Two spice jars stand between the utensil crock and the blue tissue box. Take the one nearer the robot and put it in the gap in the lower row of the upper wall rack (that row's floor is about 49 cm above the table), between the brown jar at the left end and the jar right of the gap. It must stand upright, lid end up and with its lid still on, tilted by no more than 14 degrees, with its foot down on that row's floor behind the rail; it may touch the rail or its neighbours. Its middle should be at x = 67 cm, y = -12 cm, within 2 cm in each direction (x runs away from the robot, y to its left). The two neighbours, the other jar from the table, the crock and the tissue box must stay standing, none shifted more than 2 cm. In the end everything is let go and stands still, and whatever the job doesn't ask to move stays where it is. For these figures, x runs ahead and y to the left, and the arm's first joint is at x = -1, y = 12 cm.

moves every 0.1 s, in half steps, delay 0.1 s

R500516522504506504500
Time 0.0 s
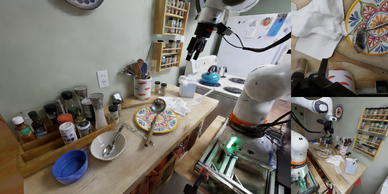C528 R561529408481598510432494427088e659477317

R498532544508512508500
R498548568514518512500
R502560582516520512500
R504564590518522512500
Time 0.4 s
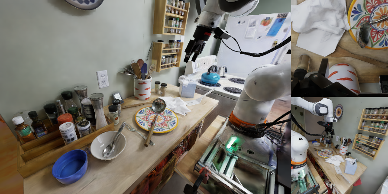C528 R560533413478597514430494429088e658477317

R504566590520522510500
R502566590520520510500
R500566590520520510500
R500566590520518510495
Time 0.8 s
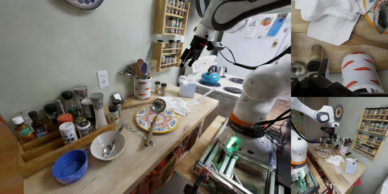C528 R560542425473593525424495435088e653474317

R498566590520516510495
R498566588520516510500
R496568586520514508500
R494570586520514508500
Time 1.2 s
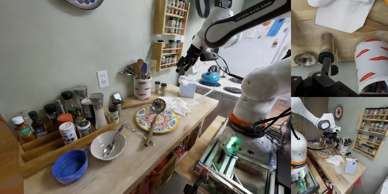C528 R558551436470588536420497441083e646468321

R492572586518512508500
R488574586518510508500
R486576586518510506500
R484578586518510506500
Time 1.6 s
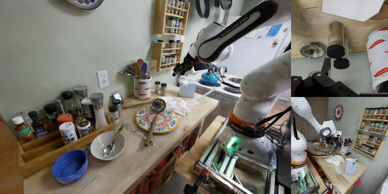C528 R557559446467583545417498444083e637461331

R482582582516508506500
R476578574512506504500
R474570568508504502500
R472556564506504502500
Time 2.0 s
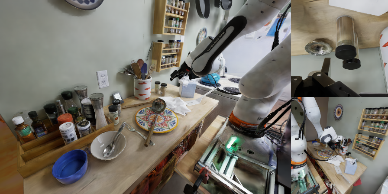C528 R556570455466578553415499447083e622454350

R476538554506504504500
R478528548504504504495
R482522540504504502495
R484518536
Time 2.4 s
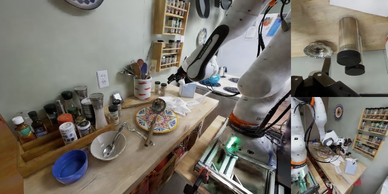C528 R553578461467577555415500448080e611454365

R486514534
R488512532
R492512532
R492512532
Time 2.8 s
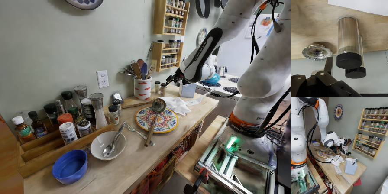C528 R551581463467577555414499449078e608455370

R494510530
R494506526
R496500522
R498496518
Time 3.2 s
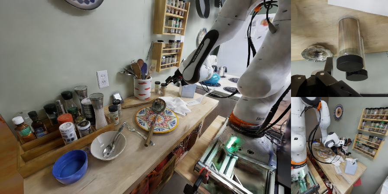C528 R550583465467577555414499449078e606456373

R498494518
R500494516
R500496514
R500498510
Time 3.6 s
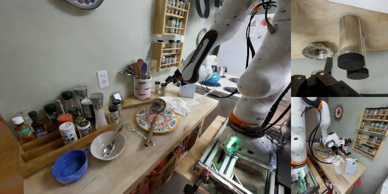C528 R550582466467576556414500449078e606456374

R500500506
hold
hold
hold
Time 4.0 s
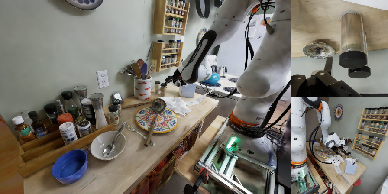C528 R550582468467576557414500449078e605457375

hold
hold
R492516514498500500486
R484532530496500500486
R476554548496500498488
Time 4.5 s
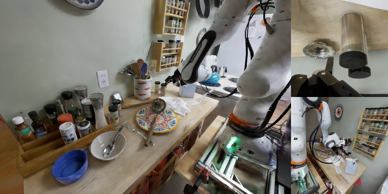C528 R550583468467576556414500449071e604457376

R472566556494500498500
R474562552
R476558548
R480548540498500498500
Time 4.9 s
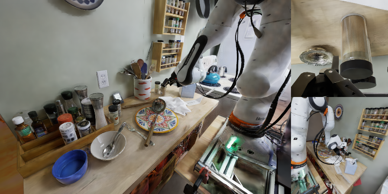C528 R547590474468577555414500450064e600461385

R482540534
R486532530
R488526526
R492520522
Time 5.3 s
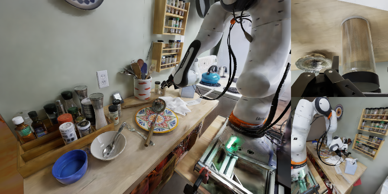C528 R544596478468578554414500450064e596465392

R494518518500500498500
R496516516
R496516516
R494516516
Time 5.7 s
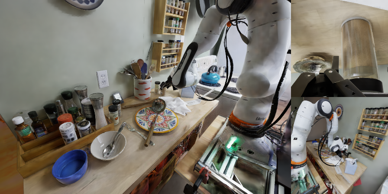C528 R543599480468578553414500450064e594467395

R496512514
R498508510
R500504508
R502500506
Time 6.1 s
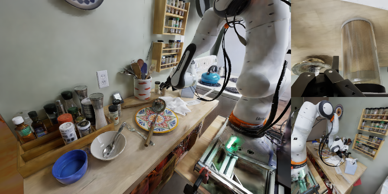C528 R542601481468579553414499450064e593469397

R502498504
R502498504
hold
hold
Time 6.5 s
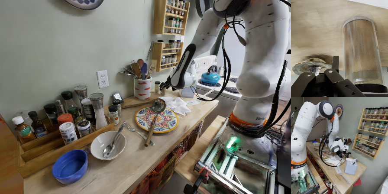C528 R543601482469578554414500450064e593469397

hold
hold
hold
hold
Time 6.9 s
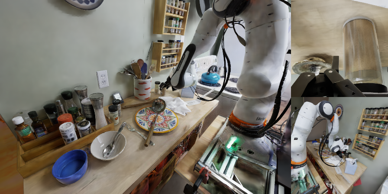C528 R542601482469578554414500449064e593469397

hold
hold
R500500500498500500460
R500500500498500500460
R500500500498500500460
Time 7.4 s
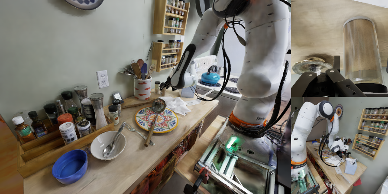C528 R542601482469578554414501449056e593469397

R500500498498500500460
R500500498498500500460
R502500498498500500460
R502500498498500500460
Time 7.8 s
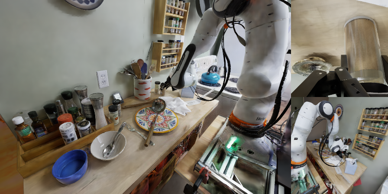C528 R542600482469578554414501449045e593469397

hold
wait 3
R504480492
R508458486500500502490
R518416468504500502490
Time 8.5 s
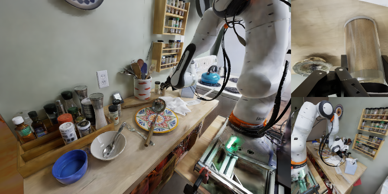C528 R542600483469579553414500450045e593468396

R528378452508500504490
R540352434508500506490
R552340424508502506490
R546376434506502504490
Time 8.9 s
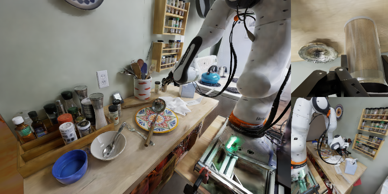C528 R545588480468577555413500450045e599462386

R550376438508502504490
R552374440510502506490
R554360450514504508490
R558346456516506508490
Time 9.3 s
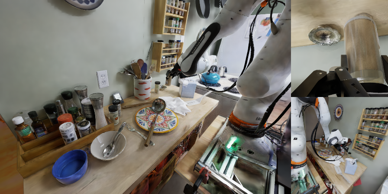C528 R551571474468575557413500451045e611455366

R556336466518508510490
R554332472518508510490
R550332484518508510490
R546336494518508510490
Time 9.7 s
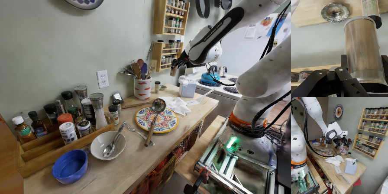C528 R558549471468570563411500455045e622455345

R538338508518508510490
R532338522520508510490
R522338538522504512490
R514338548524500514490
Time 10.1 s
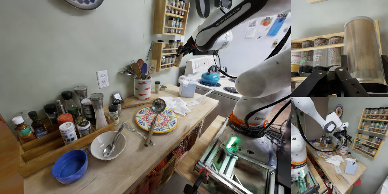C528 R564527472468564570409500459045e630459330

R508342558524492516490
R500346562524484516490
R488348568524478518490
R480350572524476520490
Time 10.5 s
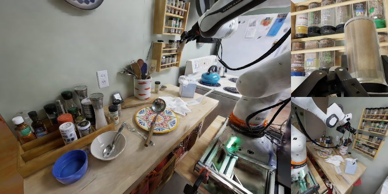C528 R567505480463553576409498458045e636461329

R472352578524474522490
R466356586522474522490
R460366588522476522490
R458376590520478520490
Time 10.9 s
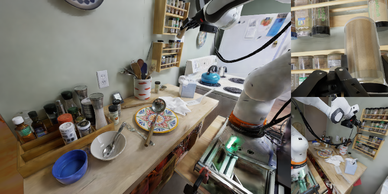C528 R566484488449541576415494447045e648462339

R462412568516486514490
R470444548512492508490
R478470530508498504490
R482482520506500504490
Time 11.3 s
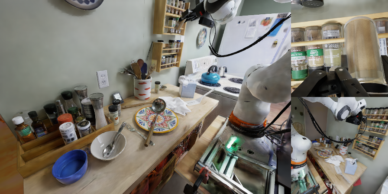C528 R563473496441533574420492440045e653462350

R484486518506500504490
R486486516506500504490
R488488516506500502490
R492492512
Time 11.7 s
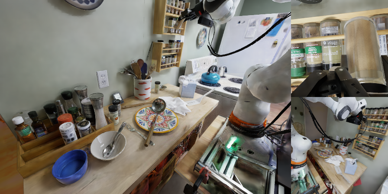C528 R562472497441532574420492440045e653462352

R496494508
R500498504
hold
hold
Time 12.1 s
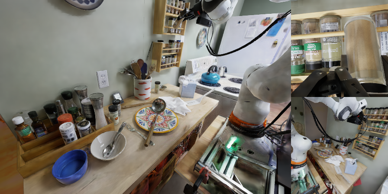C528 R561471499441531575420493440045e652461353

hold
R500500496
R500500496
R500500496
R500500496
R500500496
R500500496
R500500496
R500500496
R500500496
R500500496
R500500496
R500500496
R498502496
R498502496
R498504496
R498504498
R484490514502500502490
R470478532504502504490
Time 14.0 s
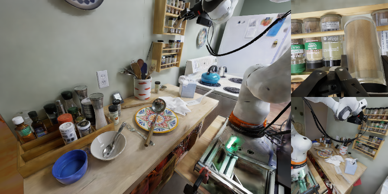C528 R561471499441530575420492440045e652461354

R458464548508502508490
R454454566510504510490
R454454574510506508490
R456454574510506506490
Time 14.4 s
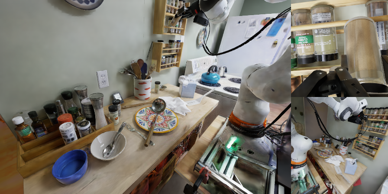C528 R556467501438526574422490439045e651461358

R466466566510506504490
R474476558508506502490
R480492550506506500490
R486502544504506500490
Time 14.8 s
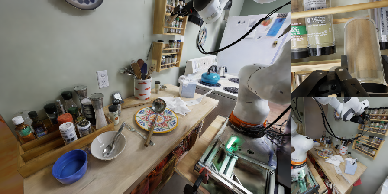C528 R550464507438522575422490438045e647460366

R486508542504506498490
R484514540502506496490
R484518540500506494490
R484520540498506492490
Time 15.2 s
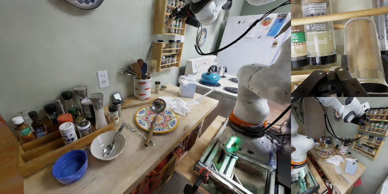C528 R548467510438523575422489439045e645460370

R486526540496506490490
R486528538494504490490
R486528536494504490490
R488528536494504490490
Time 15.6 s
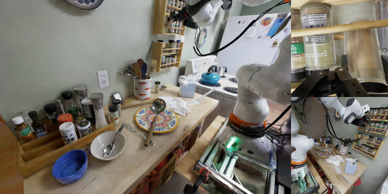C528 R546472513439526575421490439045e642459372

R490526534496504492490
R490524532498504494490
R492520530498504492490
R496514526496504490490
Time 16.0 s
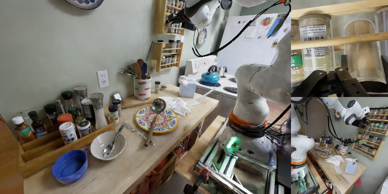C528 R544476515440529574421490440045e639458374

R498506526490504484490
R498500528482504478490
R500492526474504472490
R502486526470508466490
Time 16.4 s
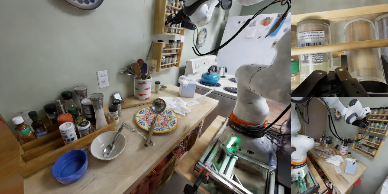C528 R542477516440537571422492438045e636458374

R502488526466508462490
R502492528466510458490
R502502532464512458490
R500510532466512456490
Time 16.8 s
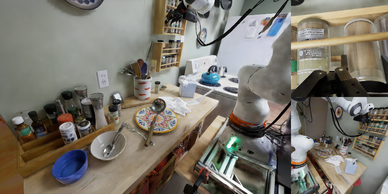C528 R542476515446557562422493438045e628456372

R502512532476512466490
R504512532486512476490
R504510528492512486490
R502506524496510492490
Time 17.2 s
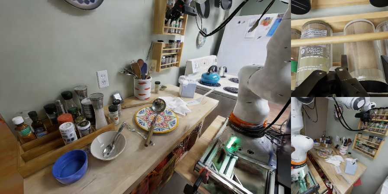C528 R542477517455571555421498439045e618456374

R502502520496510496490
R502502518498510496490
R502502518498508496490
R502502514500506498490
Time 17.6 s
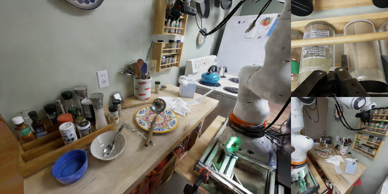C528 R542477518458572555419498441045e615456375

R502502510
R502502504
R504502500
R504502498
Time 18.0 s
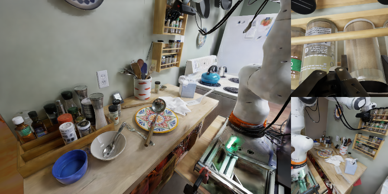C528 R541477520460573556418499443045e612456376

R504502498
R504502496
R504502496
R504502496
R504502496
R504502496
R502502496
R502502496
R500502496
R500502496
R500502496
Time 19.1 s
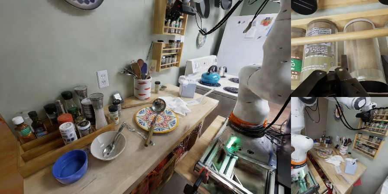C528 R542477520460573556418499443045e613456376

R498502496
R498502496
R496502498
R496502498
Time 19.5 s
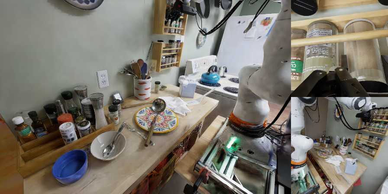C528 R542477520460573556418498443045e613456376

R496502498
R496502498
R496502498500498498514
R496502498500500498506
